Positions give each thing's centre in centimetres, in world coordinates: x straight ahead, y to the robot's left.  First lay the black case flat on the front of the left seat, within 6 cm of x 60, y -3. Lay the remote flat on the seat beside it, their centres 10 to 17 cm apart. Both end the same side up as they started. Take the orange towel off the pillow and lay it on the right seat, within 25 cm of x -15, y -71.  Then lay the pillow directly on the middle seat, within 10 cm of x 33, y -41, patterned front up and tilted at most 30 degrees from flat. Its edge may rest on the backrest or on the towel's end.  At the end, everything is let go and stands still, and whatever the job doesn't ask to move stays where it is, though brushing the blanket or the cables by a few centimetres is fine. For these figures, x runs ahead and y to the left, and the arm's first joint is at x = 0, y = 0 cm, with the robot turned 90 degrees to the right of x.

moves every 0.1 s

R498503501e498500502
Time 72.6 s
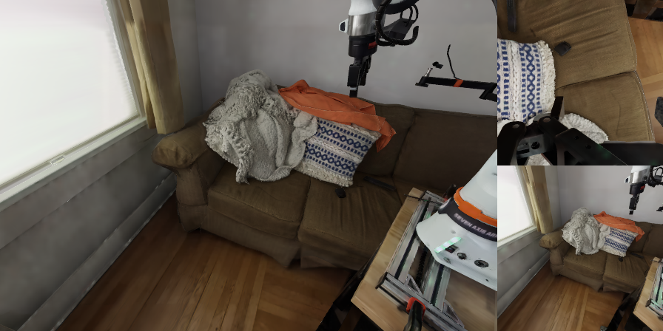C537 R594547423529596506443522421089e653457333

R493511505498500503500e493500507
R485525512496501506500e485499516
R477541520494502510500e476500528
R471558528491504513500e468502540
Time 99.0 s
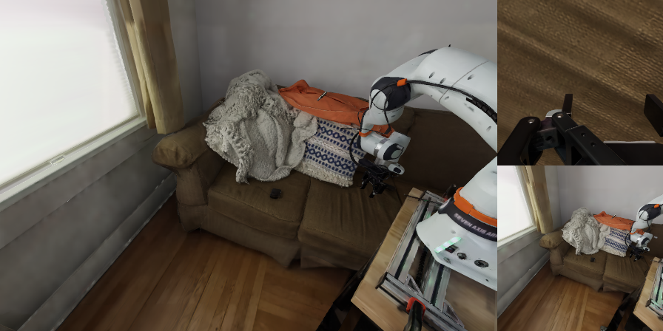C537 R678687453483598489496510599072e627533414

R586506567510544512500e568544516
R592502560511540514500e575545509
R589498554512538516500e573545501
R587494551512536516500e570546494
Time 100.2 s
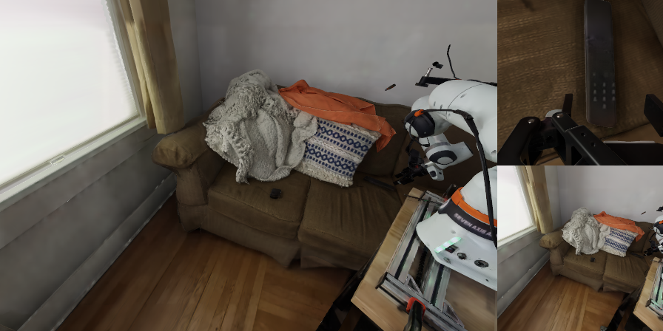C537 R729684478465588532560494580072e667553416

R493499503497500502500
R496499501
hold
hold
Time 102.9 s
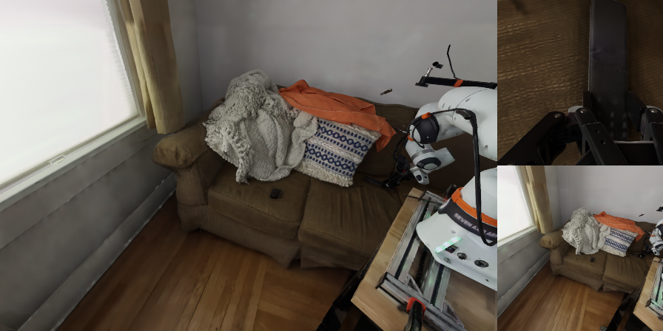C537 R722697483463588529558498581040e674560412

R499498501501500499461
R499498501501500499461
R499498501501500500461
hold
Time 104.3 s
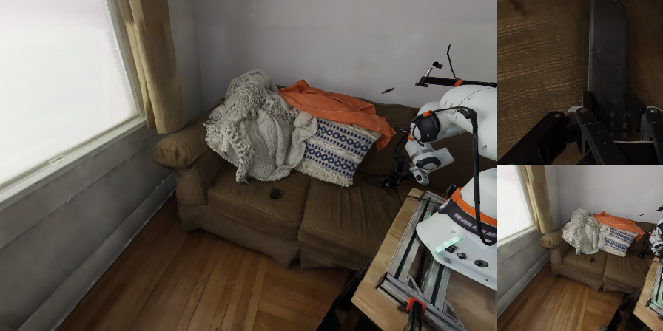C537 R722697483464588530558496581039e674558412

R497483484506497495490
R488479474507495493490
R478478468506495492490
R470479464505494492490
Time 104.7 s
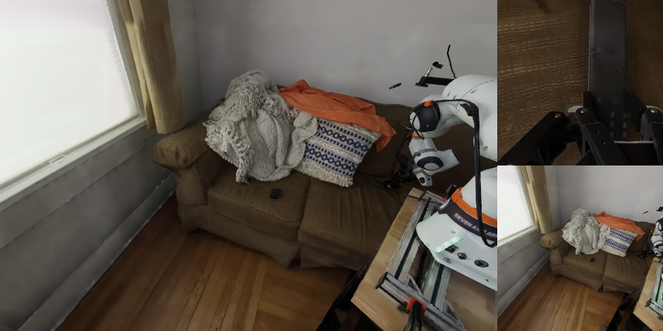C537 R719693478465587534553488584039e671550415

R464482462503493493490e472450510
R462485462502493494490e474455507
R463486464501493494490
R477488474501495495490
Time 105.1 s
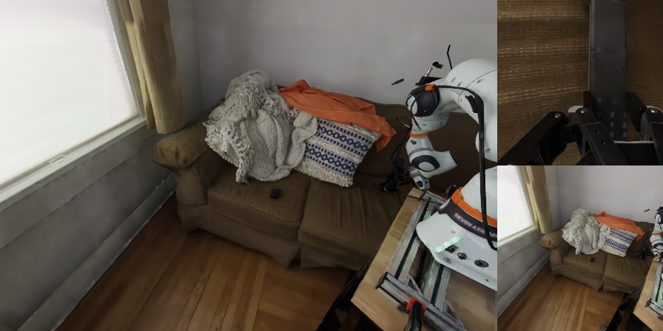C537 R705690468464587533544484588039e664539417

R478489476499494495490
R477491477498492495490
R473492476498490495490
R482494482498493495490
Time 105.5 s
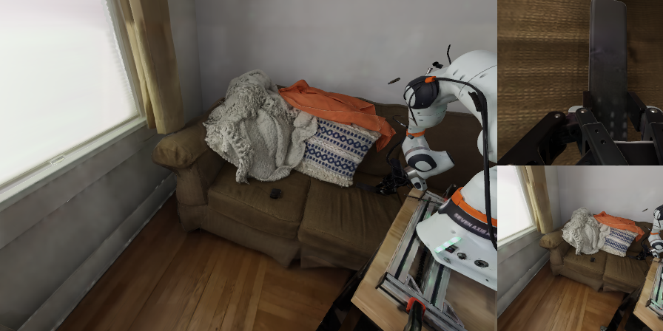C537 R695689461462588529535485592039e658534418

R480495483496491495490
R478495483495489495490
R475496482495487495490
R470496481494484495490
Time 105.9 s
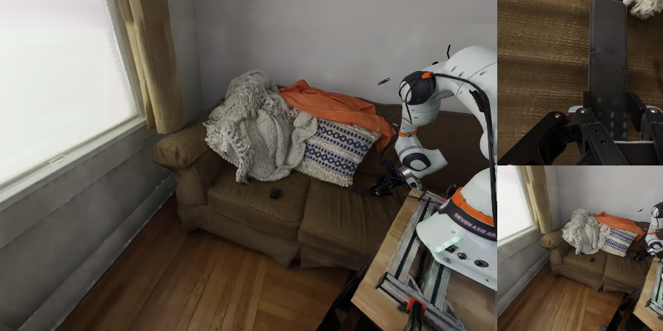C537 R684688456459589522524487596039e652531418

R468497482493483495490
R472497485494484495490
R472497488494483495490
R472497489494483495490
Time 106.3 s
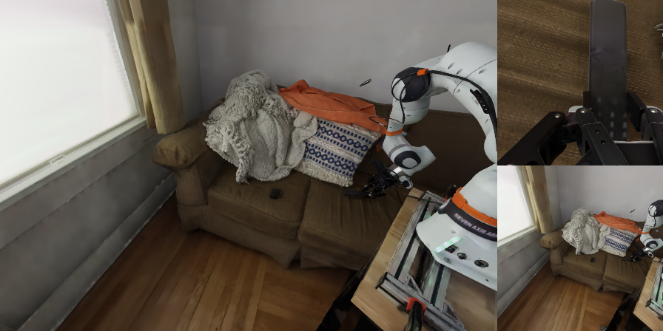C537 R670688450456589509506493600039e643528418

R476497492495484495490
R475497494496484495490
R473497495496483496490
R476497496496484496490
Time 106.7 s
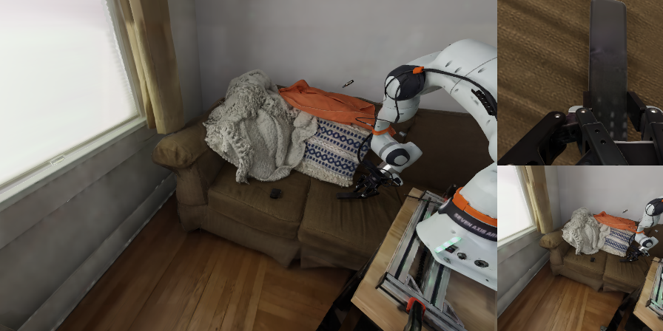C537 R657687447455589497488497599039e636527416

R474497498497484496490
R472497499497484496490
R472497501498485497490
R470497502498484497490
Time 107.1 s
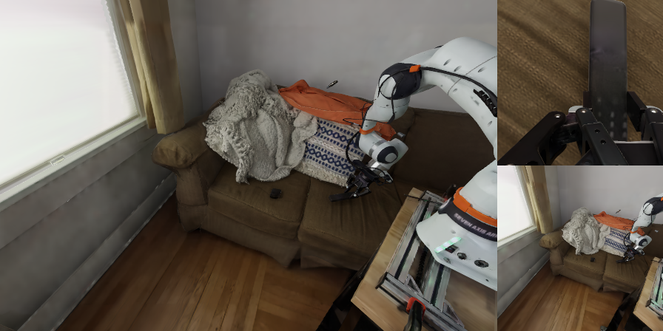C537 R644686445456589487470499596039e628526414

R469497504499484497490e472501491
R470497506499484498490
R468497508500484498490
R466498510500484499490
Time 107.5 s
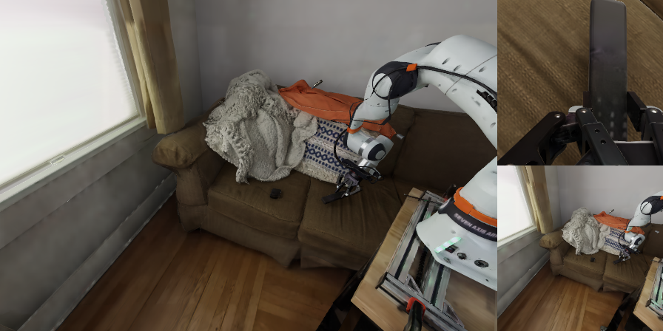C537 R631685443458588479454500589039e620525412

R465498511500484500490
R464499513500484500490
R464500514500484500490
R463501514501484500490
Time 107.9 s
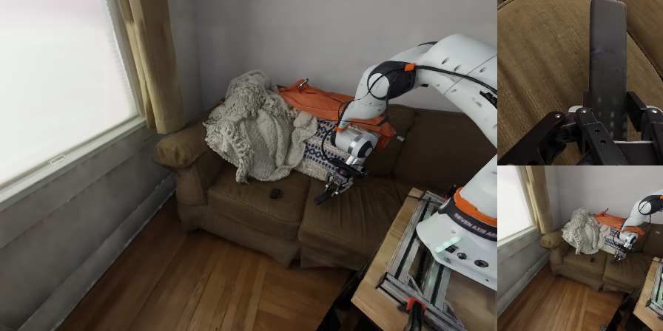C537 R616684443459587471439498579039e614525409

R463503514501484500490
R463505514501483500490
R463507514501483499490
R464511515501483499490
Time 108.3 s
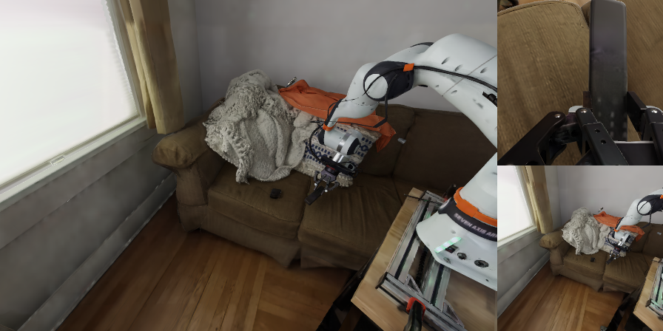C537 R602682444462586465426494567039e609525406

R464516515502483498490
R466520515502484498490
R471526514502485497490
R478528514501487496490
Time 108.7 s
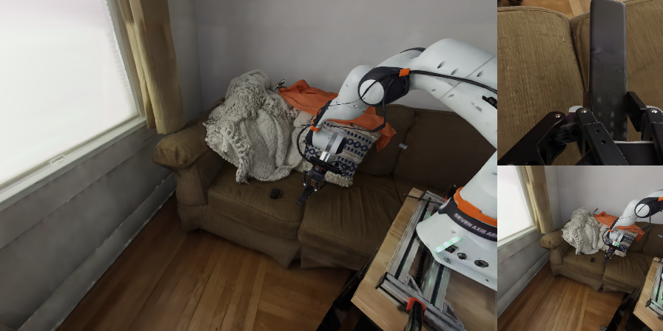C537 R588684444466585461416491553039e605529404

R484529514501489495490
R489527514501491495490
R495523514501494495490
R499522513501496494490
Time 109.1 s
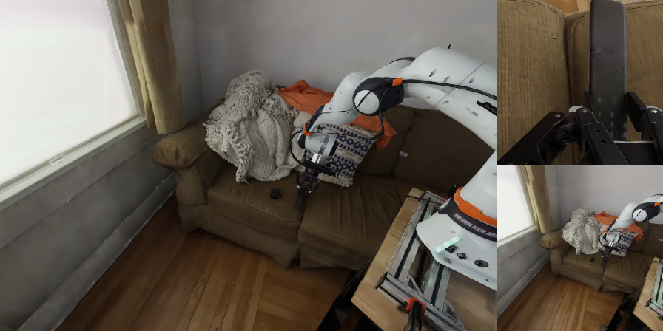C537 R583688444471586458411491544039e602535402

R503522513501498494490
R504521512501498494490
R504521511501498494490
R504521511501498494490
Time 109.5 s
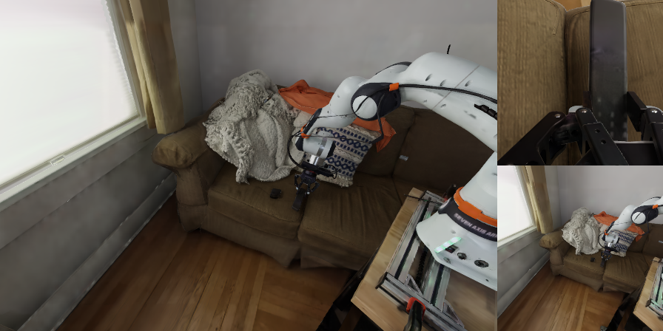C537 R582691444473586458409492541039e601538402

R503521511501499493490
R504520511501499493490
R505517511501500494527
R506515511501500494527
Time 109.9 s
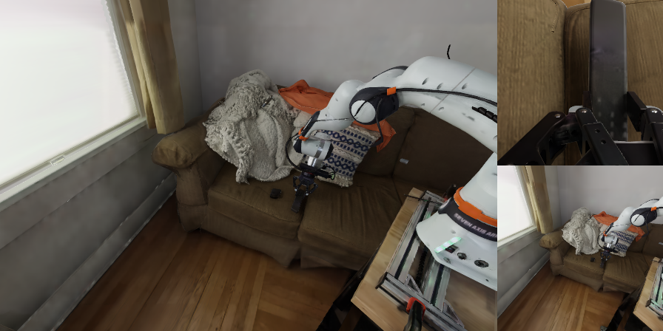C537 R581694444475587457408493539043e601540402

R507513512501501495527
R507511512501501495520
R508511511501501495511
R508511511501501495500
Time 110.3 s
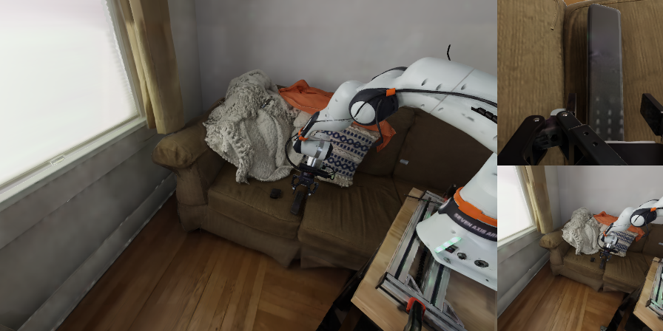C537 R581694445475587457408494540067e601541402

R507511510501501495500
R504508508501500497500
R501504505
R499501503
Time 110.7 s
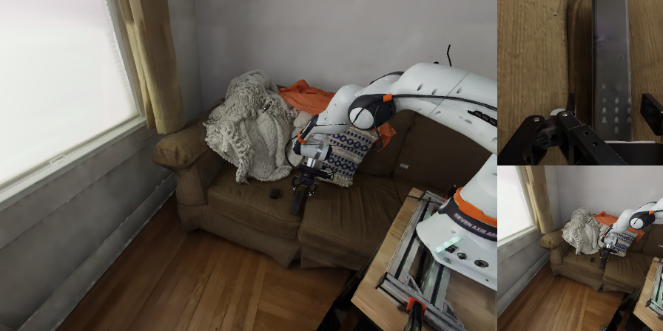C537 R583697447478588458408496540067e601544402

R498498501
R499497500
R500497499
R501498499
R501498498
R501498498
R501498498
R500498499
R501498499
R501498499
R501498499
R500498499
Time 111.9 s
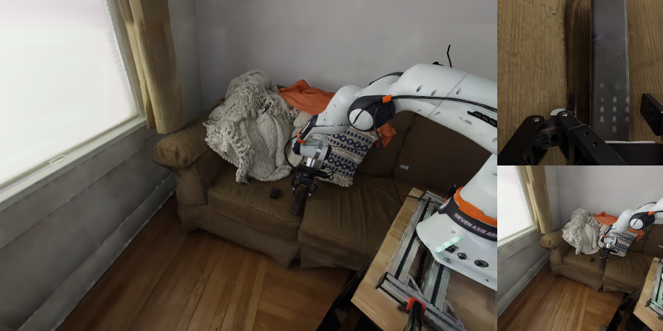C537 R583697447479588458408497540067e601545401

R500498499
R500498500
R499498500
R499498500
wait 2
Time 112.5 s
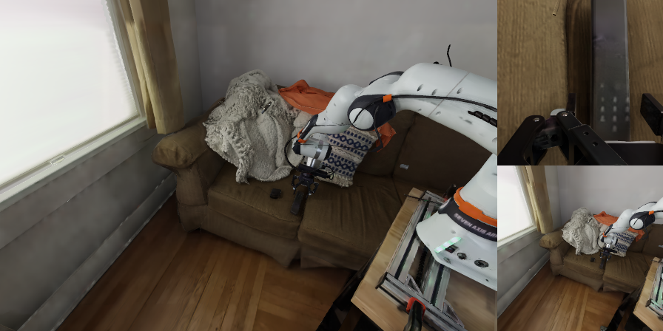C537 R583697447479588458408497540067e601544401

hold
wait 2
R498489499500498497500
R498478499500496493500
R497459498501494488500
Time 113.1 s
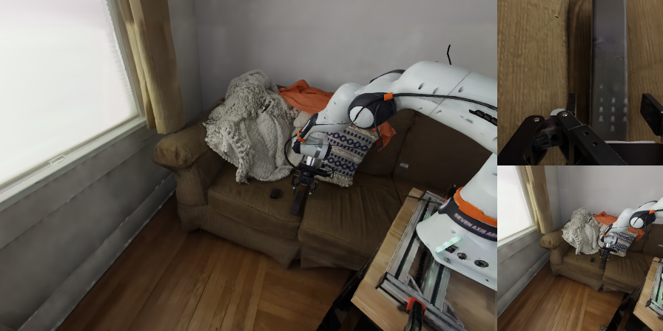C537 R583694447481589458407498537067e600542400

R496443497501492484500
R495432495502491482500
R494427493503491481500
R497434493503493484500
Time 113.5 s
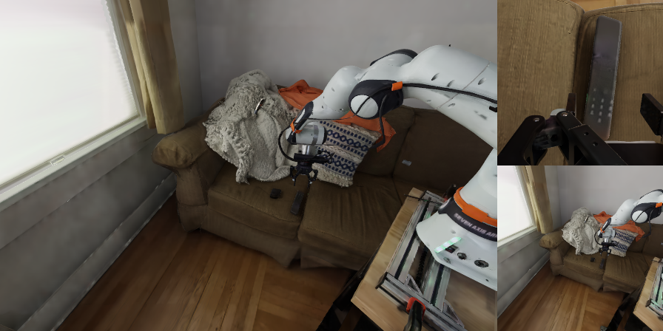C537 R580676447499591458404511527067e592530394

R499444493503494486500
R503465495502497490500
R505482497501500493500
R506494499501501495500
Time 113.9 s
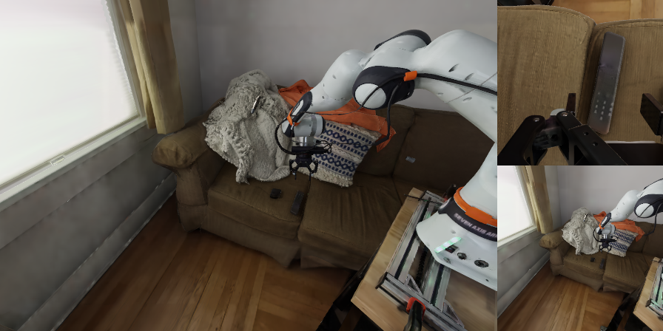C537 R580665445507591459404518523067e589521387

R506499501501502496500
R503500503501501497500
R500499504502501497500
R499499504
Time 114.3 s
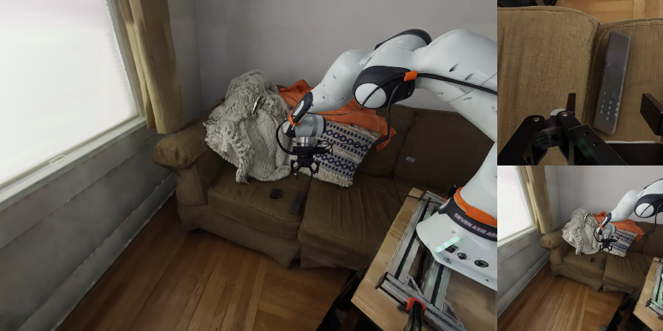C537 R581665445508591459405520524067e588521387

R498499503
R498500502
R499501502
R500502502
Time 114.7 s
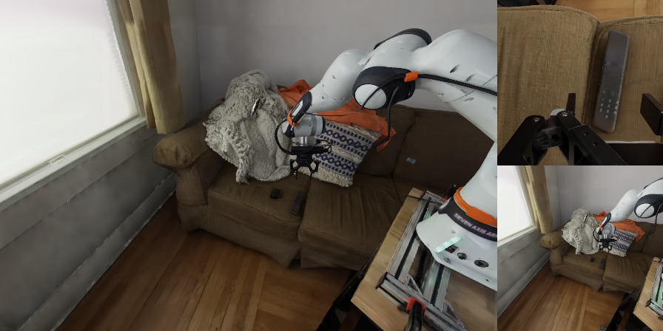C537 R580664445510591460405521524067e588521386

R501502502
R501502502
R500503502
R500503501
R500503501
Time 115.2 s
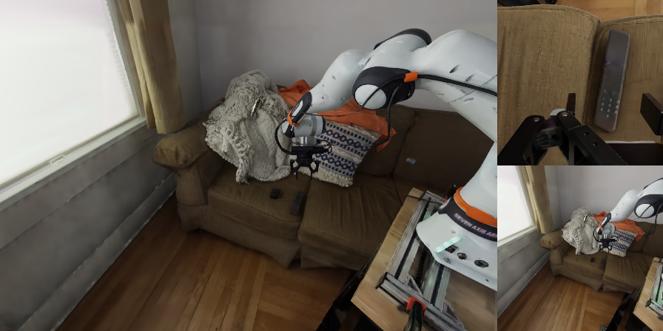C537 R581664445510591460405521524067e588521386

R499502501
R504498514503502500500e502501503
R519487546511508499500e504500505
R542469591522517497500e506497507
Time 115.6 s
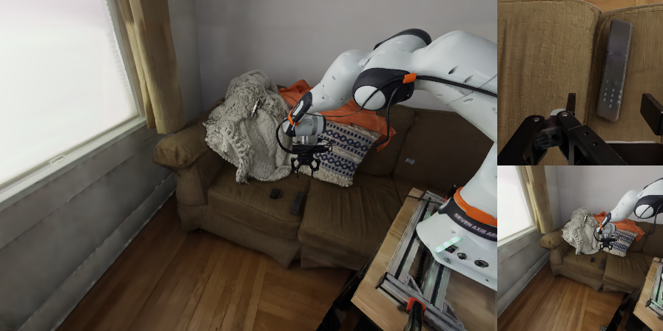C537 R584662452511593465407522528067e588521387

R566442633534527495500e509494509
R552450605527522497500e507495507
R563428617533525497500e507493506
R572403627541528497500e506492504
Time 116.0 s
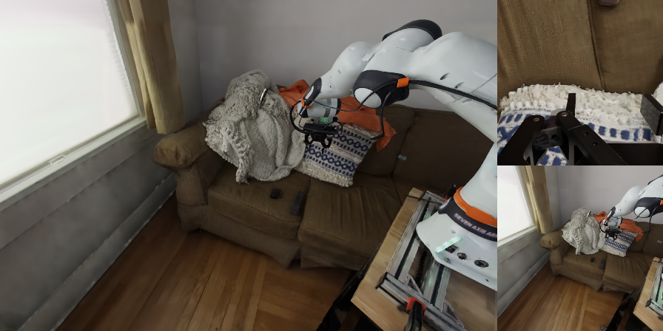C537 R605643489511599494418513556067e591519389

R555421597533522498500e503495501
R563398597536523499500e504493501
R564385590538523499500e503493500
R547412566529518499500e501496499
